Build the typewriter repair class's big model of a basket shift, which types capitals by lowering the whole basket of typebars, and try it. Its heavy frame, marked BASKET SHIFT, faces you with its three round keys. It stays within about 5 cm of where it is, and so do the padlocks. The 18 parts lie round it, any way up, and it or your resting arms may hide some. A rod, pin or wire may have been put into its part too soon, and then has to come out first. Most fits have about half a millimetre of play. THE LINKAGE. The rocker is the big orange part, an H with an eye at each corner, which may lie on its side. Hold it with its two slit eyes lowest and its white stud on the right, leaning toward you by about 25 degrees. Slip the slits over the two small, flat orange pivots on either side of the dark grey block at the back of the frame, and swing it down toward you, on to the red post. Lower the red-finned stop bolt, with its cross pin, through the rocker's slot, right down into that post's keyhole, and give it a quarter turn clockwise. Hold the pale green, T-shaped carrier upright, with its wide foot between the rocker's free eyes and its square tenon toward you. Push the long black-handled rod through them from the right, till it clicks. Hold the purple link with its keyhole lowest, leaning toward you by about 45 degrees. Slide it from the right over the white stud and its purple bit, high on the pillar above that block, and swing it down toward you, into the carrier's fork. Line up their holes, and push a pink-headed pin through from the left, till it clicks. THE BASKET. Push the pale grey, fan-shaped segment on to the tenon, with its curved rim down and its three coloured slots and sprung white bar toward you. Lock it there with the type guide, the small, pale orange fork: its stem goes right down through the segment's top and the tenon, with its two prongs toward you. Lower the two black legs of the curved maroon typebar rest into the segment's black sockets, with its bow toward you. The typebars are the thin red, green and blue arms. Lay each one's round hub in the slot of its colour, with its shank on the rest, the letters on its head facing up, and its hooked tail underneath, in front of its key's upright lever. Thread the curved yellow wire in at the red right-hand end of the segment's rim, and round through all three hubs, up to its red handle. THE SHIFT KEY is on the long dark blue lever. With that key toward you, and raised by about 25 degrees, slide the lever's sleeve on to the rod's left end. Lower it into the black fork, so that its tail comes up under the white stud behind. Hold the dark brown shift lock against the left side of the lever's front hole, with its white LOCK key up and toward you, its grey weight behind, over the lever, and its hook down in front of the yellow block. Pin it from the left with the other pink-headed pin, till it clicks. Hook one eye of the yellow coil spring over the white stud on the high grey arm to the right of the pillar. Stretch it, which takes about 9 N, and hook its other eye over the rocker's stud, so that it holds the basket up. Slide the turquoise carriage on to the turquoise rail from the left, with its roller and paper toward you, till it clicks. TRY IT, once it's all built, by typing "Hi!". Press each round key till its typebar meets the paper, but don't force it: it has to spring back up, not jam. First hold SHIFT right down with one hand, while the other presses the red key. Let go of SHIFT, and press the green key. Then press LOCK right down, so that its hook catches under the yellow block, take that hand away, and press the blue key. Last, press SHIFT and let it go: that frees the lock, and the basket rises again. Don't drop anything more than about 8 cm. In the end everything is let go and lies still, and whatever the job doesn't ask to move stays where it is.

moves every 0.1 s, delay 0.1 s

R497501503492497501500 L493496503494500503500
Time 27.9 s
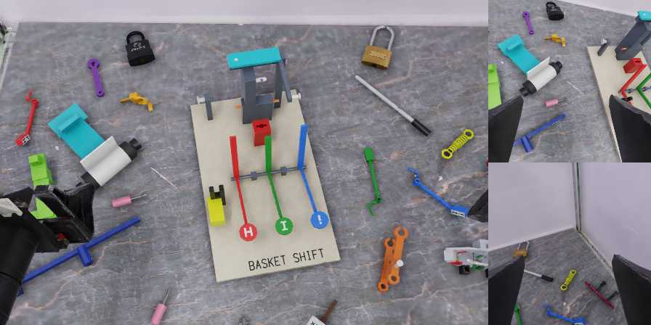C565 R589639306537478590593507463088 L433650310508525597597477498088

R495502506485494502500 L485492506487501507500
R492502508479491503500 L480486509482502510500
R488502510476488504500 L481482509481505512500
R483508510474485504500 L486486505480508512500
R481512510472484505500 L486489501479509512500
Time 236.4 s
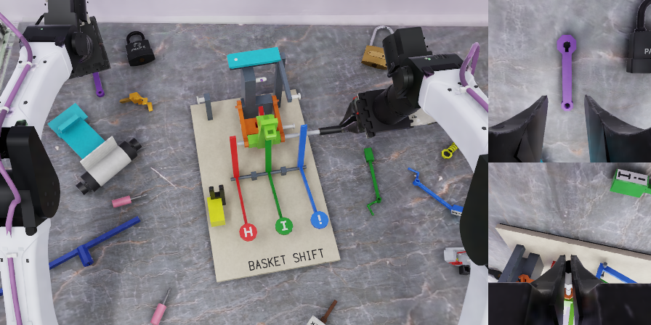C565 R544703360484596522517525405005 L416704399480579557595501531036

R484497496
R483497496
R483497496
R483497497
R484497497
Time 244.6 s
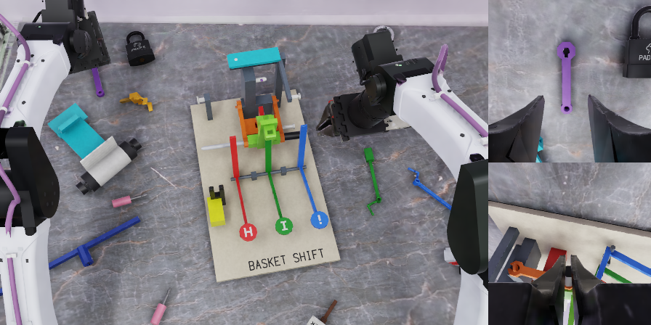C565 R533703358482596522517525405005 L416702401480578560595500531044

L498531504
L498529505
L498528505
L498527506
L498526505
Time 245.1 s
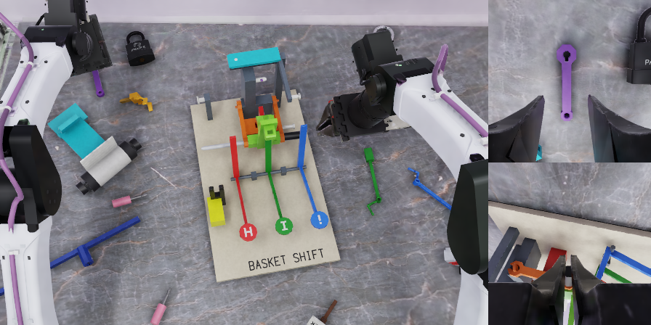C565 R533703358482596522517525405005 L415706402480578559595500532044

L498527506
L498527506
L498526506
L498527505
L498528504
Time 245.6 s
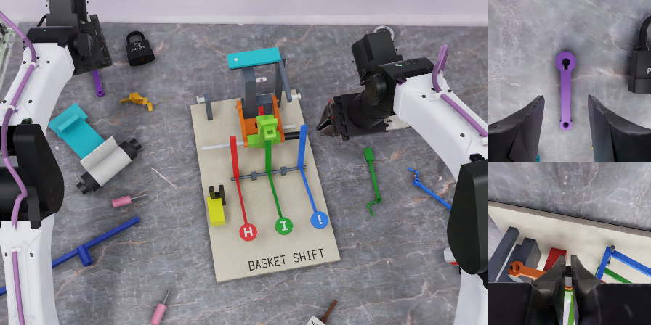C565 R533703358482596522517525405005 L415708404480578560595500532044

L498526503
L498527504
L497528505
L498527503497501500500
L498527500496501500500
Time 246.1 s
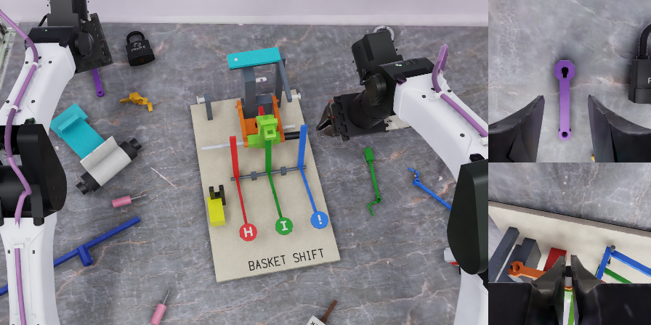C565 R533703358482596522517525405005 L414709406480577561595499532044

L499525498496501500500
L499524498496501500500
L499524498496501500500
L499524498496501500500
L499522497496501501500
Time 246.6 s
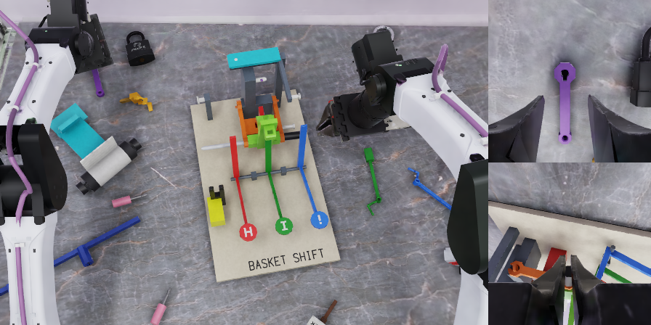C565 R533703358482596522517525405005 L414712406481578560595499532044

L499515498
L500504500
L500497501
L500498501
L500497501
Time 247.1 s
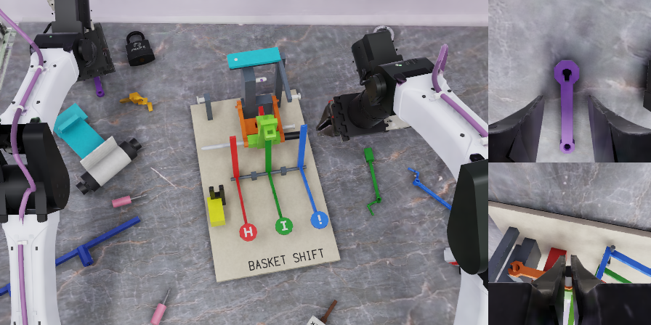C565 R533703358482596522517525405005 L414716405481580557595500531044

L501498501
L501498501
L501498501
L501498501
L501498501
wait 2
L501499500500500500460
L501500500500500499460
L501500500500500499470
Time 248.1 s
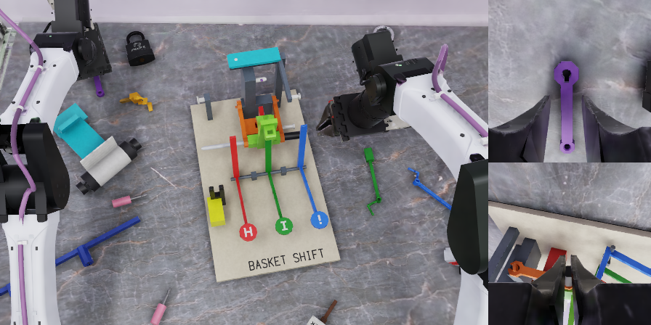C565 R533703358482596522517525405005 L414716405481579558595500531011

L501500499500500500490
L500500499500500500490
L500500499500500500490
L500490499
L500481499
L500473499
L500469498
L500479495
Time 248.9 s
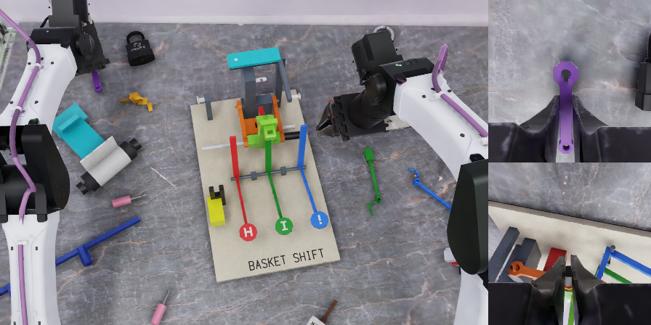C565 R533703358482596522517525405005 L414709407481578560595500531011

L500490492
L500496492497500500490
L500495494
L500494495
L500494496
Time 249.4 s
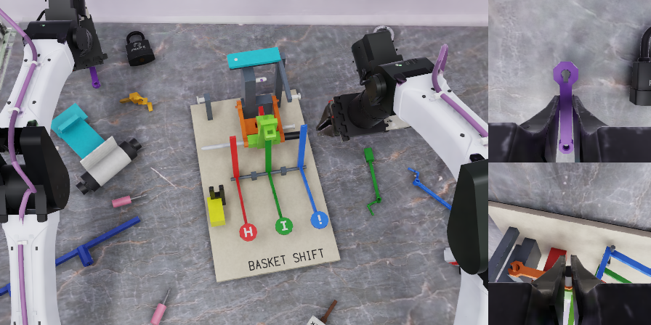C565 R533703358482596522517525405005 L414709406481579559595500531011

L500494496
L500494497
L500493498
L500493499
L500493500
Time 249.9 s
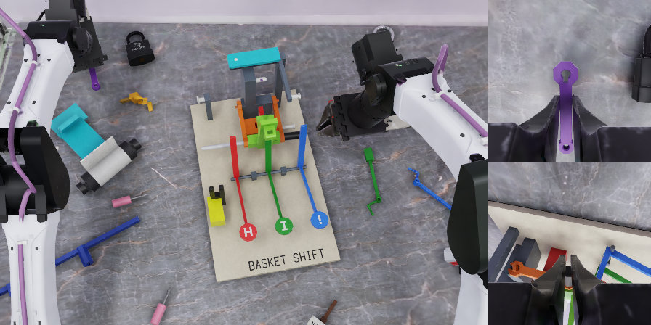C565 R533703358482596522517525405005 L414709405481580557595501531011

L500495500
L501498500
hold
L500503500
L500502500
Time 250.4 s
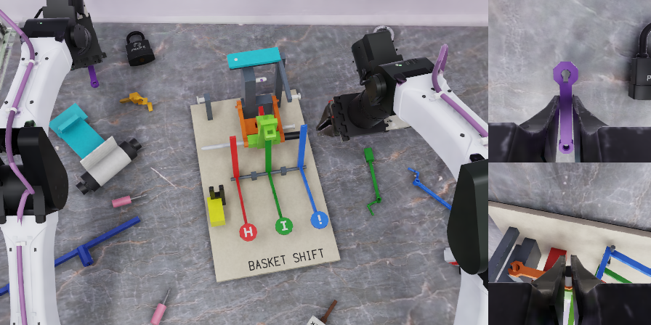C565 R533703358482596522517525405005 L414707405481579558595500531011

L500502500
L500502500
hold
L500502500
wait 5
R500494490502502501513 L506493489499499497490
R500489480504504501513 L512484479499499495490
R500484470506505502510 L517474470499498493490
R499483477507505502500 L514465482504498494490
R498482482509505502515 L518458486506497492490
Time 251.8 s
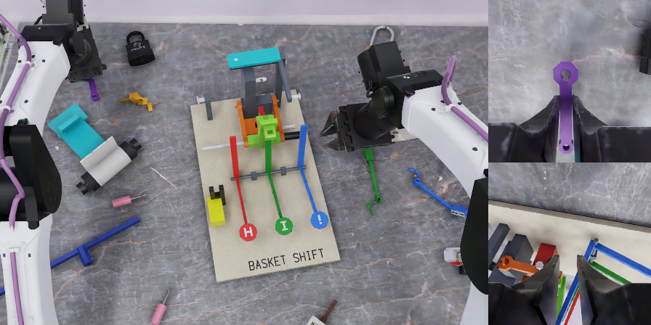C565 R535698350482595525513527405017 L415705396483583553595499532011

R497485481509506502515 L523463483505497490490
R497489472508506502510 L527472474501497488490
R497492479506505502500 L522482480501497490490
R497488482507505502514 L523479479501497490490
R497488482508506502514 L524479476500496489490
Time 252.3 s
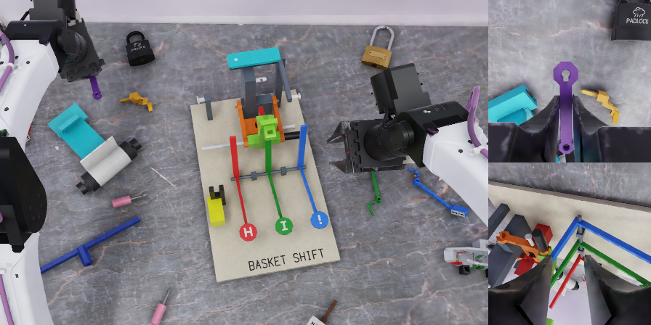C565 R536691342482592535506537407036 L421693389489582555593489535011

R499491472507506502510 L527477470498496487490
R498493478506505501500 L523480478499497489490
R498489481507505502515 L524478477499497488490
R499491481507506502515 L526481474498496487490
R500493472506507502510 L530482467496496486490
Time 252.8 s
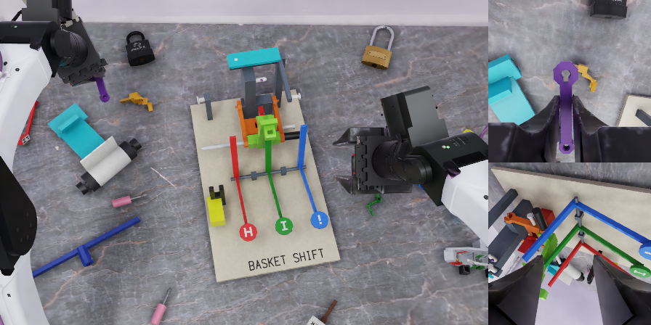C565 R536685332482588543500544410059 L427685380496583555590478538011

R499495478505505501500 L525486475497497489490
R498498490504504501500 L527482475497497488490
R499507499 L528483474497496486490
R499515500498501499500 L532484468495495484490
R498515500 L526488474496496487490
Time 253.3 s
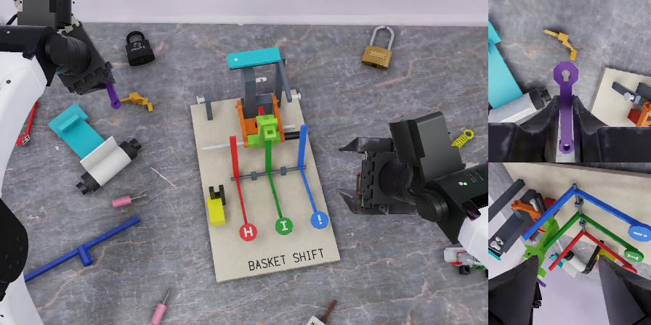C565 R536680327482585550495550413060 L436677371506584553584468543011

R498515500 L529484476496496486490
R498513500 L531485475496496484490
R498508501 L535485470494495482490
R498502501 L541484468494495480490
R499499501 L543481470494494479490
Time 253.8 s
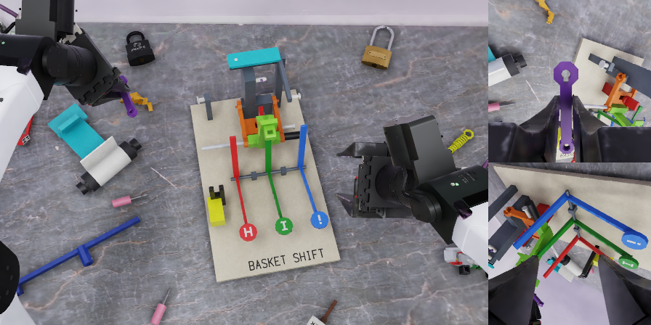C565 R536684327483586548495548412060 L445670362517584552576455547011

L541484474494494480490
L542487476493494478490
L544490478493493477490
L538493483494494480490
L543491488495494478490
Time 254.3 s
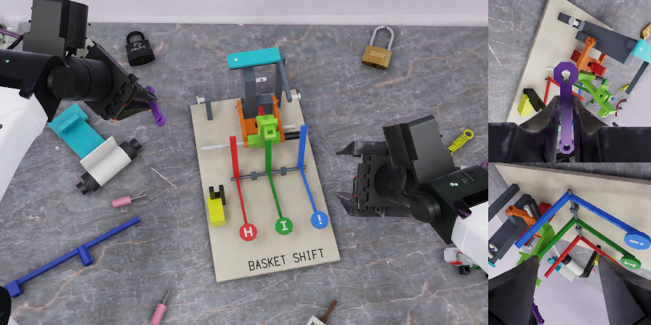C565 R536684327483586549495549413060 L459664352532581549561443555011

L546489493496493476490
L539492497497494479490
L543494499497494478490
L546494503497493476490
L537495504498494480490
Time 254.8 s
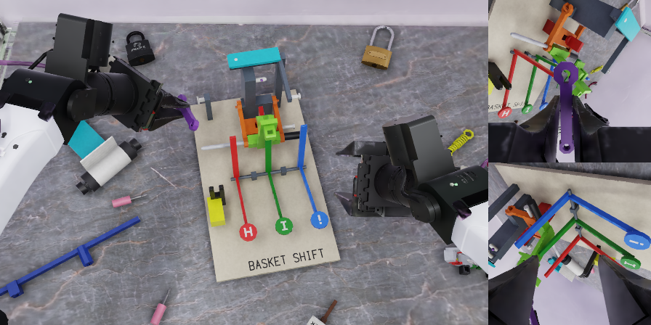C565 R536684327483586549495548413060 L472663349545575549543434562011

L541497508498494478490
L543497513498493476490
L538498512498494479490
L542503515498495478490
L543507520497495478490
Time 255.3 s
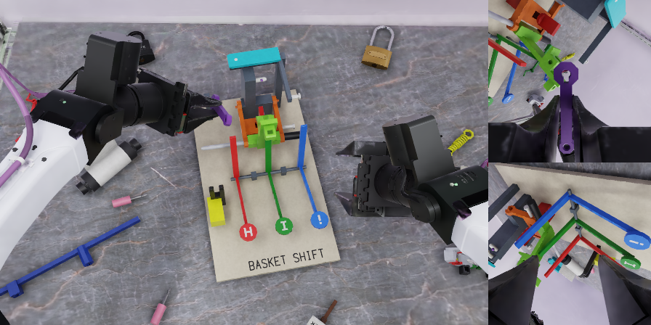C565 R536684327483586549495548413060 L485662350557564551523428565011

L539513520496495480490
L541520523495495480490
L541520525496495479490
L534515522498496482490
L531516522498497484490
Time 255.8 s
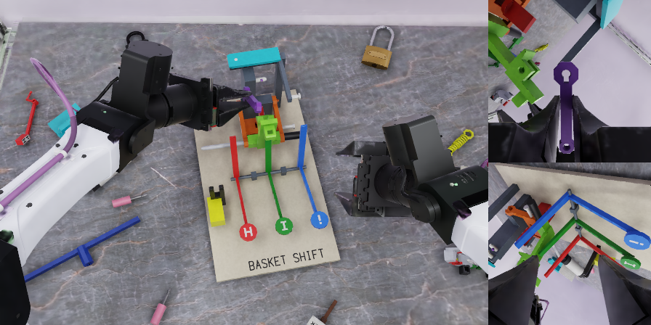C565 R536684327483586548495548413060 L497668357565554553502428569011

L527515523499497485490
L526515525499498486490
L524517524499498488490
L520510518500500490490
L515500518502500492490
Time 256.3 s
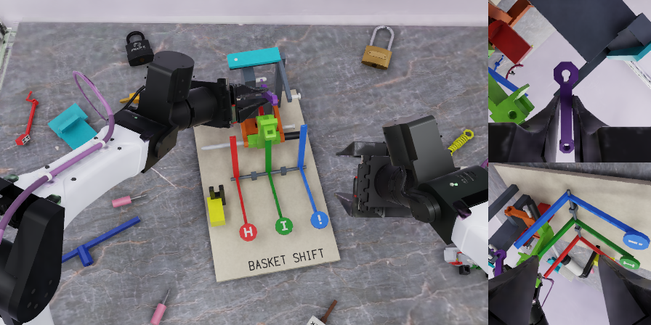C565 R536684327483586548495548412060 L503678363568549554491432573011

L511494518504500493490
L509493517504500494490
L508500515502501496490
L507505515501501497490
L507506515500501497490
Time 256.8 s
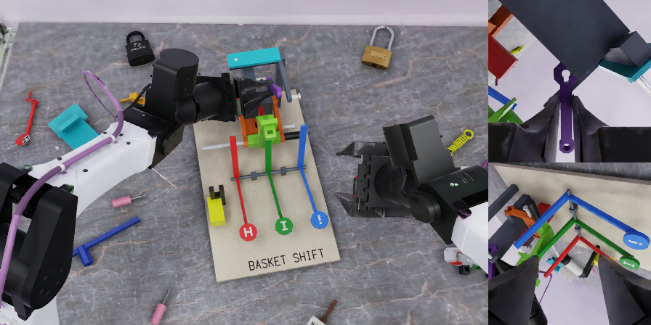C565 R536684327483586548495548413060 L505676367570545556488430570011

L506507513500501497490
L505506512501502497490
L501504509501502497490
L499501508501501497490
L498500508
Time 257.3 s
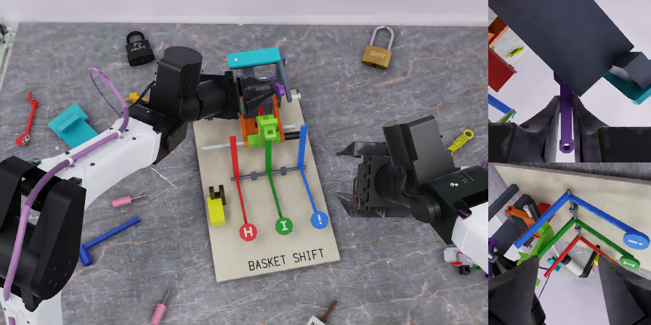C565 R536684327483586548495548413060 L506678369570545555489431571011

L500500508
L501500506
L502500506
L502500506
L502501506
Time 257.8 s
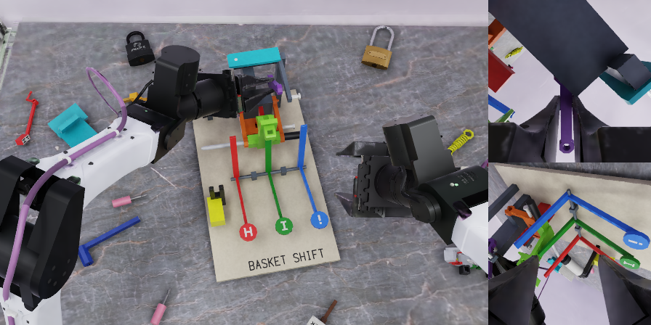C565 R536684327483586548495548413060 L505677369571544555488430571011

L501502505
L500501503
hold
L500498501
hold
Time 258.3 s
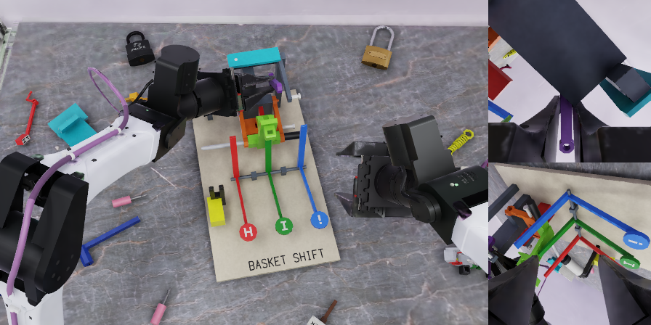C565 R536684327483586548495548413060 L506678370572543555487430570011

hold
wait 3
L498501500
L498501500
L497501500
L498501499
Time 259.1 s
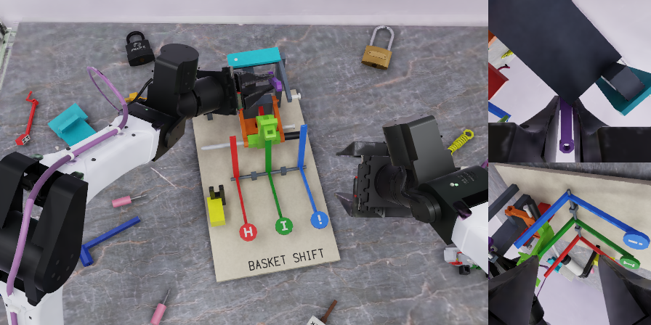C565 R536684327483586548495548413060 L505677371572542556487430570011

L498501498
L499501498
L499501498
L499501498
L499501497
L499501497
L499501498
L499501498
L499501498
L499501498
L499501498
L499501498
L499501498
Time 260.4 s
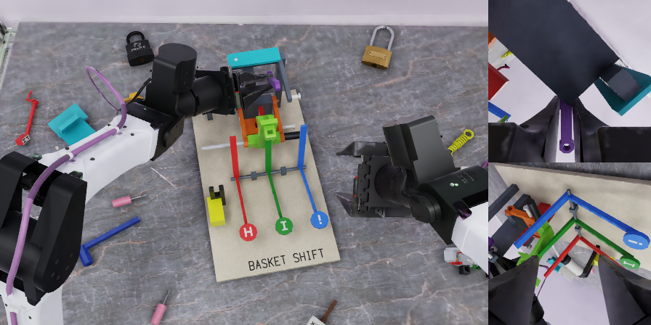C565 R536684327483586548495548413060 L505678371572542555487430570011

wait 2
L500497499
L500497500
L500497500
L500497499
L500497500
L500497500
L500497500
L500497500
L500497500
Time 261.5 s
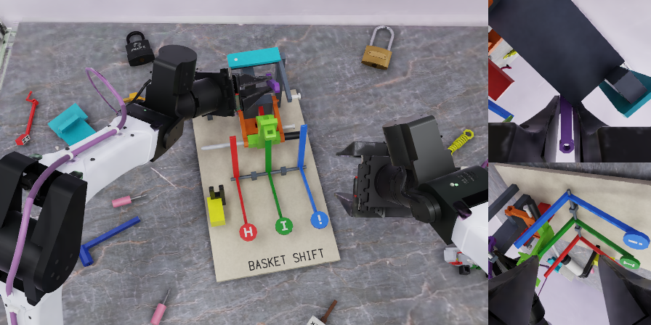C565 R536684327483586548495548413060 L505678370572543555487431571011

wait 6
L499500500
hold
L498500500
hold
L498500499
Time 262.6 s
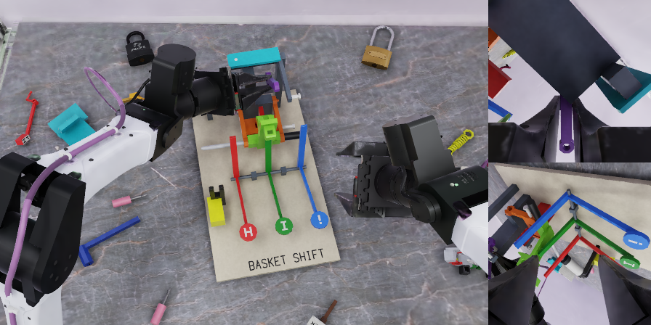C565 R536684327483586548495548413060 L504678371571543555487430570011

L497500499
L497500498
L496501498
L497502498
L498501498
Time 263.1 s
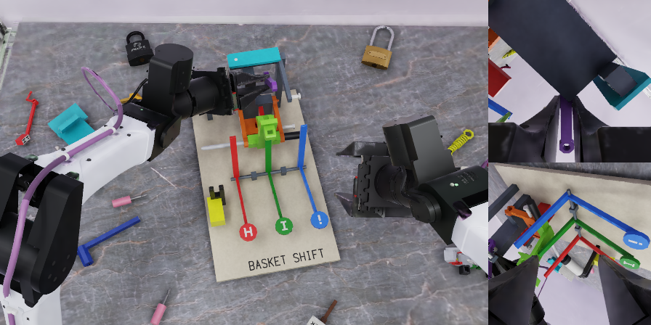C565 R536684327483586548495548413060 L503677370572543555487430570011

L499501499
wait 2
L498501499
L497501499
L496501499
L496500499
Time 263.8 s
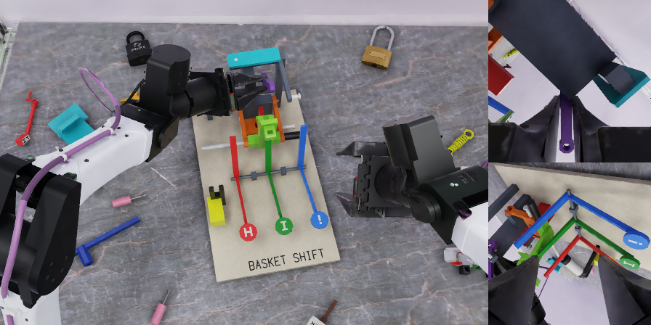C565 R536684327483586548495548413060 L502677370571543555487430571011

L496500499
L496501499
L496501499
L496500499
L496500499
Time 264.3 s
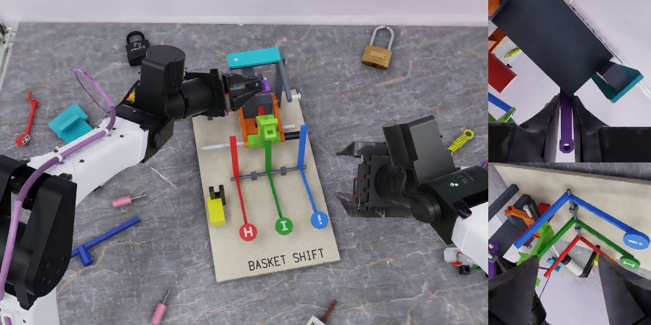C565 R536684327483586548495548413060 L500677370571543555487431571011

L496500499
L498500499
hold
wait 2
L502501498507501502490
L504502496512501503490
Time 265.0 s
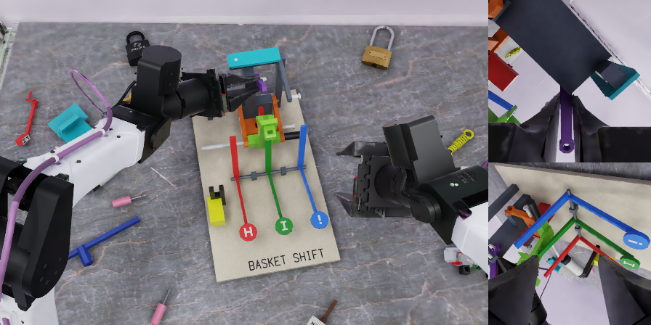C565 R536684327483586548495548413060 L499677370571543556487430570011

L504504496517501504490
L504505497518500504490
L502505498519500505490
L502505498520500505490
L503505498520500505490
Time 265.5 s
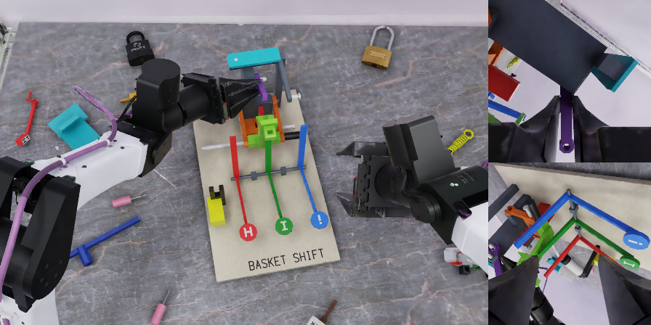C565 R536684327483586548495548413060 L499678369570532564490416553011

L503505497521501504490
L504506497521502504490
L504506497522503503490
L504505498517503502490
L504504498512503502490
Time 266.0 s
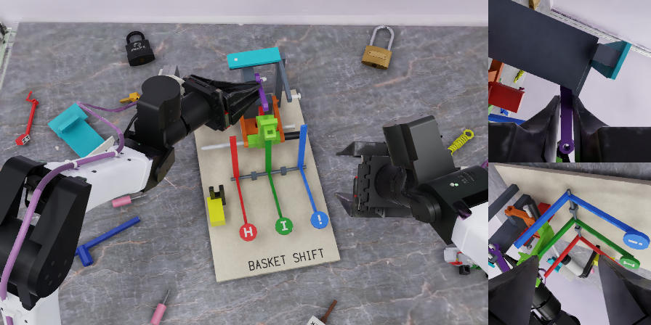C565 R536684327483586548495548413060 L499679368568521570494406534011

L504504498507503501490
L504503498505502500490
L504503498504502500490
L504503498504502500490
L504503498503502500490
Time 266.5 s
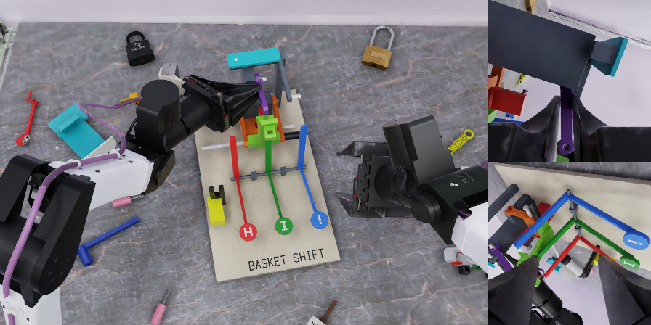C565 R536684327483586548495548413060 L499679368568520570496405531011

L504503498503502499490
L503504499504502500490
L503505500504501500490
L503505501504500500490
L502506502504500500490
L502507503504499500490
L501507504505499500490
L501508504504498500490
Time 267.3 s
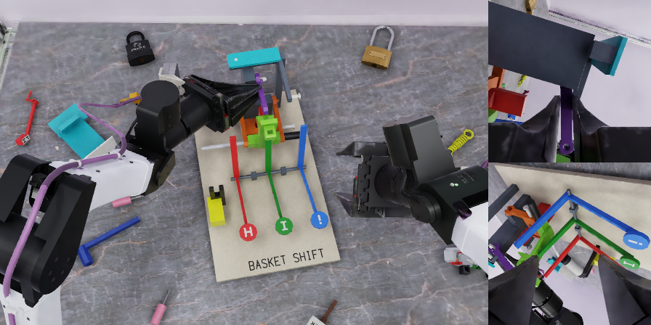C565 R536684327483586548495548413060 L499679368568519570496404529011

L501508505504497501490
L500509506504497501490
L500510507504496501490
L500510507503497501490
L500509507503497500490
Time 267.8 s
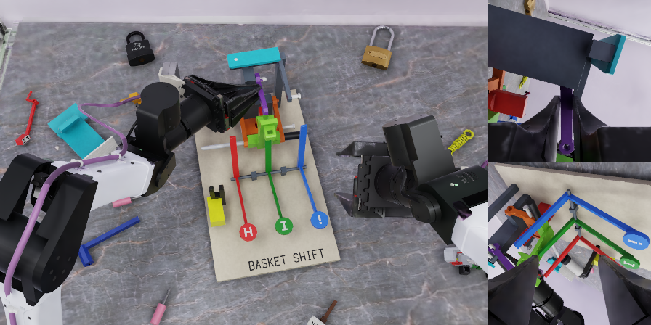C565 R536684327483586548495548413060 L499679368568517571497404526011

L500509506502497500490
L501509506502497500490
L500509506501497500490
L500509506501497500490
L500508506500497501490
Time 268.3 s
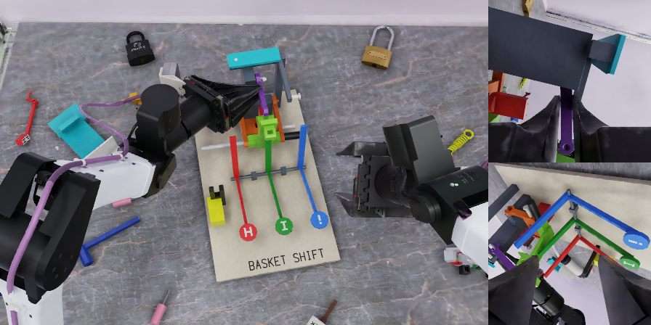C565 R536684327483586548495548413060 L500679368568515571497403524011

L500508506499497501490
L500508506499497501490
L500508506499497501490
L500508506500497501490
L499508506502497501490
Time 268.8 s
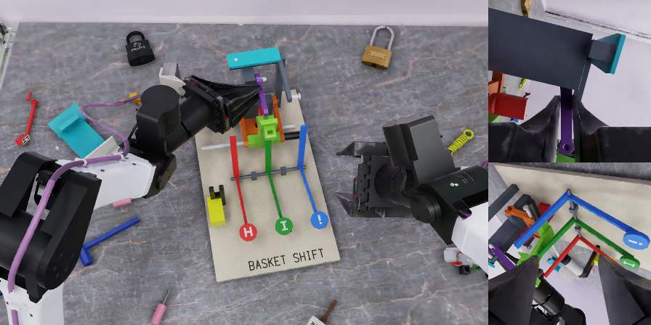C565 R536684327483586548495548413060 L500679368568515571496403524011

L499508506503497501490
L499507506504497502490
L499507505504497502490
L499507505504497502490
L499507505505497502490
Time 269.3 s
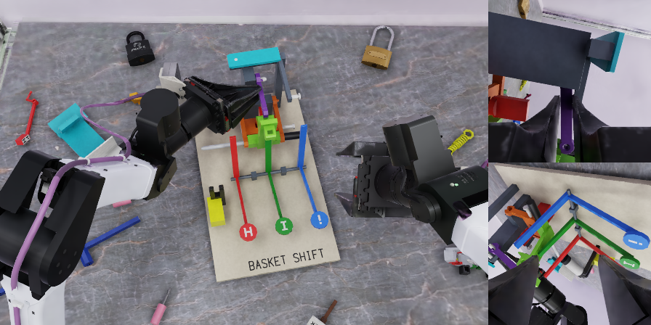C565 R536684327483586548495548413060 L500680368569511572497402518011

L499507505505497502490
L498507506506497502490
L498506506506497502490
L499506506508497502490
L499506505509497503490
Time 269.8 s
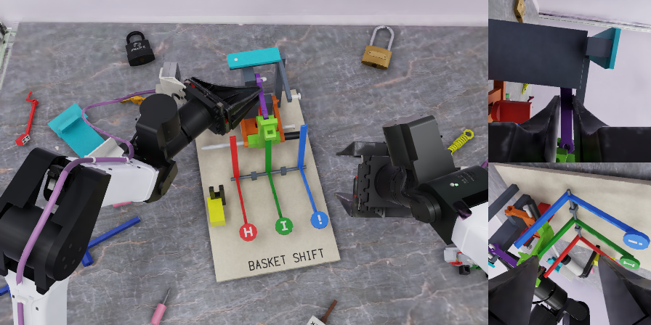C565 R536684327483586548495548413060 L500680368569506572497401510011

L499506505510497503490
L499506506510496503490
L499506506507496502490
L499505506504496502490
L498505506501496502490
